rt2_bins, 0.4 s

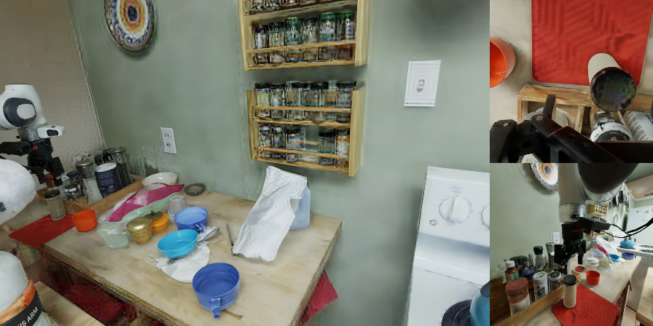R 331 504 141, -2 -2 -100, -13 99 -2, 88. Camera -82 -608 527, 78 52 -35, 53 -84 -8

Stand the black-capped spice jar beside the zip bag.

0 128 127 128 128 128 128 0
